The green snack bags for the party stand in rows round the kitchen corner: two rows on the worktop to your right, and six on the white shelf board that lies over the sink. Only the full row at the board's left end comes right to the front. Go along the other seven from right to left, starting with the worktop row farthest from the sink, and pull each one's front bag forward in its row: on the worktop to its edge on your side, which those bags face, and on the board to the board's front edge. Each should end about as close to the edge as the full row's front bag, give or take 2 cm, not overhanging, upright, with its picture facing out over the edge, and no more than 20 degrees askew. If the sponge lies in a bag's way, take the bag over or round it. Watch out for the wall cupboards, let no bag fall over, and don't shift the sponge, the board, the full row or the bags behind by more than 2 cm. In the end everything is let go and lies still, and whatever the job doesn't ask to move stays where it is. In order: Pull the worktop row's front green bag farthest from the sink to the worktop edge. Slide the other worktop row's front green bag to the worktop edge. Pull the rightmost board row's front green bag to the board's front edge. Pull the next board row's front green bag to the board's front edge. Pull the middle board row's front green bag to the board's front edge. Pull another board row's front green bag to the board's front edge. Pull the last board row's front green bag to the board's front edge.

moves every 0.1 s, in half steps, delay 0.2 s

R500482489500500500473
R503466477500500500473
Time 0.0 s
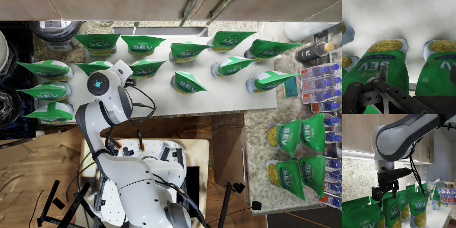C580 R499806289518597514402518499088e525718168

R504438459500500500476
R503412442500500500487
R503394431
R503388425
R503418442
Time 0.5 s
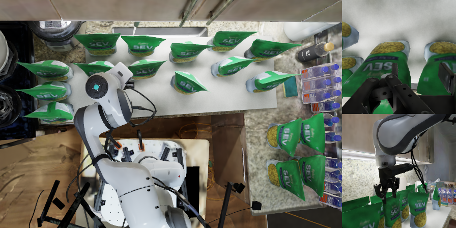C580 R500797284520597514402520500062e526720162

R502450463
R501478479
R501492487496498504500
R500498492496498504500
R500496492496496504500
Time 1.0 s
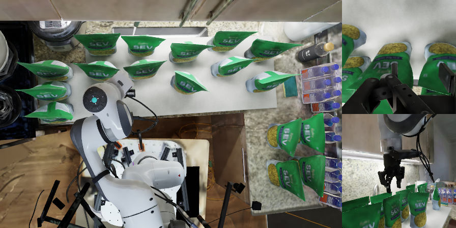C580 R500787278520597516402520501062e528723154

R500496494
R500496494
R499496496
R499494499
R499496499
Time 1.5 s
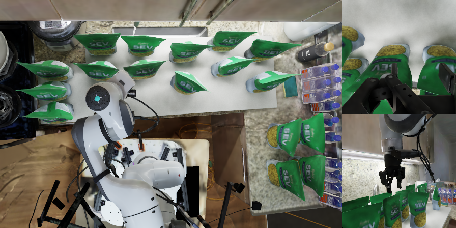C580 R501788277518597514402518499062e529723154

hold
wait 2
R509498508500506503500e496496507
R532492534499522510500e490486527
R572482570497546520500e482474555
R627472613498574531500e476460594
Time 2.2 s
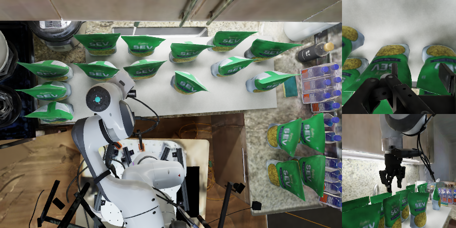C580 R501787277517598514401517500062e528723156

R697472647496602541500e479448636
R659484621495582531500e485454622
R717490627495598534500e502454647
R796498618498624537500e523460665
R740500592499600527500e524472633
